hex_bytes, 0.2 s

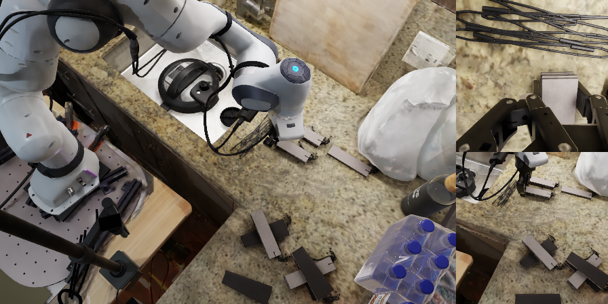R 145 992 479, -1 100 -2, 58 2 81, 35. Camera 1157, 0 91 41, 100 0 0

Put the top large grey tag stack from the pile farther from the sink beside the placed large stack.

8048067FF800800800FED
